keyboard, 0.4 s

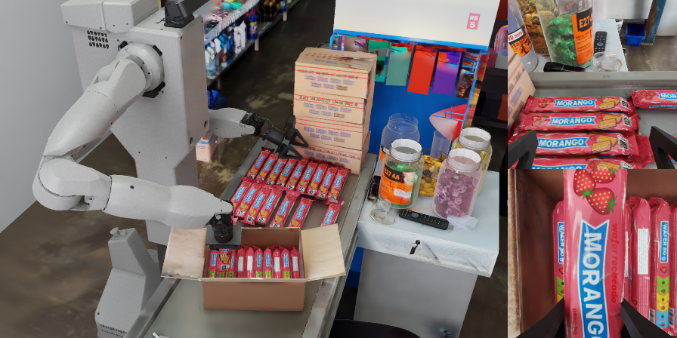R -87 1174 1285, 1 93 37, 100 0 -3, 38. L 186 1154 1808, 88 37 -30, -33 1 -94, 89. Camera 1321, 0 56 83, 100 0 0

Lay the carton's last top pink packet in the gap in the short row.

R> d19 r66 w17 i1 e2 x10 L> x1
